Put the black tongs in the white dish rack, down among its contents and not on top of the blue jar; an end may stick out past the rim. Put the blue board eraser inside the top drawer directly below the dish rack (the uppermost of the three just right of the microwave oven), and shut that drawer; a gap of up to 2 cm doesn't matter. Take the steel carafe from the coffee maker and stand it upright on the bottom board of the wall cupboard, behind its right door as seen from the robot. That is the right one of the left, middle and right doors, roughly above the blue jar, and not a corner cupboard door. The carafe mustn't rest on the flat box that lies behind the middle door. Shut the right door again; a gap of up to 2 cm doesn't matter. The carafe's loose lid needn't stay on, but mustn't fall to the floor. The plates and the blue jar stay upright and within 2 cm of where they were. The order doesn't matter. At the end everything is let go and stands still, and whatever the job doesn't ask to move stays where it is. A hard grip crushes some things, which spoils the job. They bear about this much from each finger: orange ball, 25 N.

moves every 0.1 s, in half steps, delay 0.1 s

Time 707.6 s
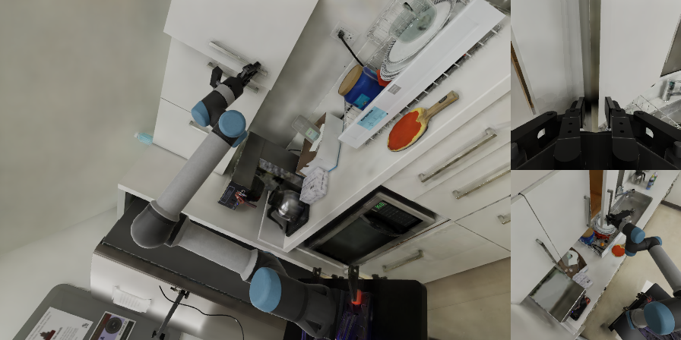C509 R509495504574532559563500422024

R502498423496474505500
R505498424496474505500
R508498423496474505500
R513498427497476503500
R515496426495476502500
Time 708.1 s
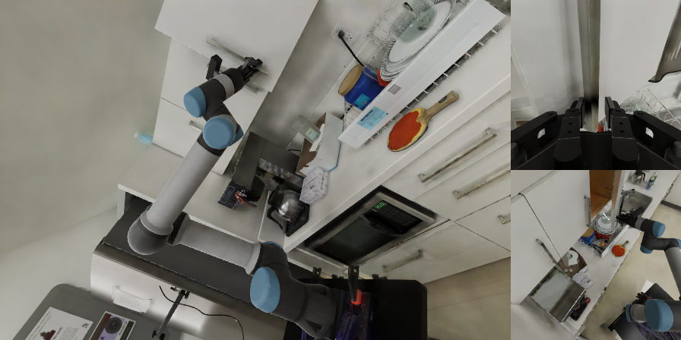C509 R510495487559537572577501437024

R521494429495476502500
R523492429495474502500
R528494434495474502500
R530496432493474501500
R536498435493476501500
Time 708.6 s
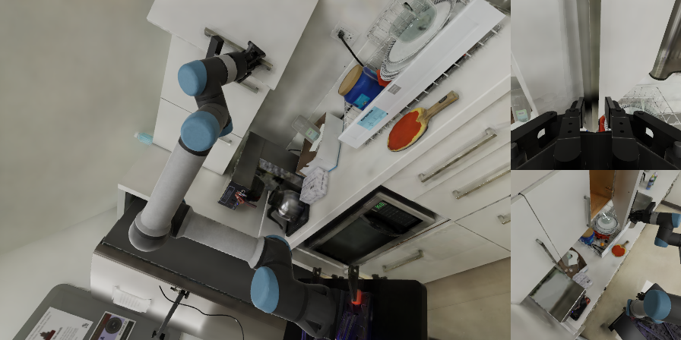C509 R516495471542542581589501453024

R538496435493476501500
R542498440495476502500
R544498440495474502500
R546500446496476500500
R545498449494478500500
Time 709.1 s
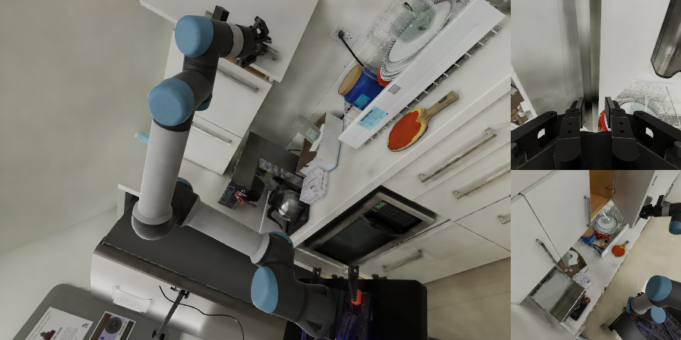C509 R526495455523547585597501474024

R538500460496482500500
R533500466496484500500
R518502482497490501500
R508502490
hold
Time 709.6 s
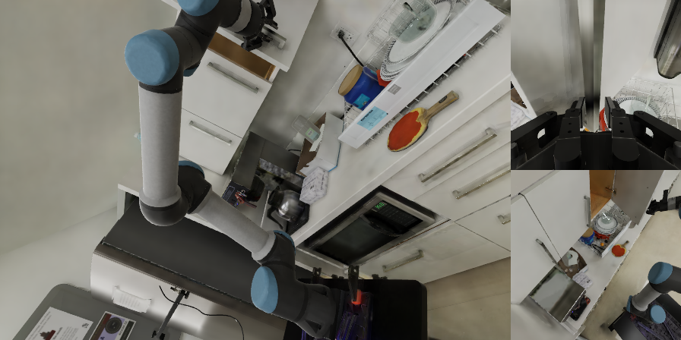C509 R532495449514549586599500484024

hold
hold
R497494486
R496488474
R492472451
R490464435
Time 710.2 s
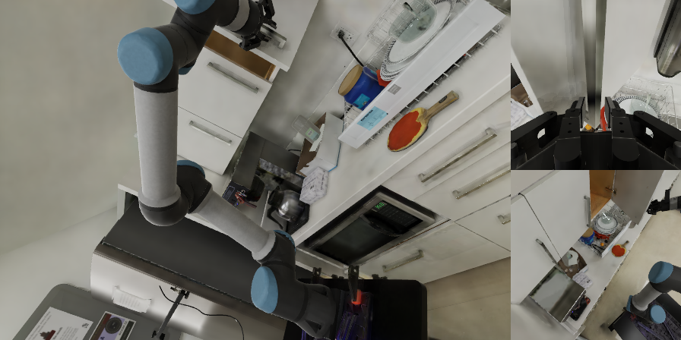C509 R531493446514549586599500484024

R471464434501504498500
R454470444501508498500
R422492485503518497500
R402508516505524498500
R385524543507528499500
